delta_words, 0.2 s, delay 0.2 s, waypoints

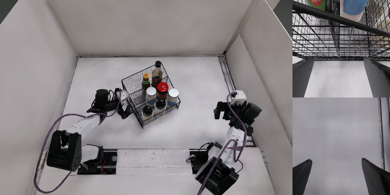R 417 807 379, -3 56 83, 100 0 3, 91. L -111 845 430, 79 42 44, 49 -1 -87, 92. Camera 940, -1 87 49, 100 1 0

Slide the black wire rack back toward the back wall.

R right 0 tipaway 0 L left 1 near 3 tipaway 0
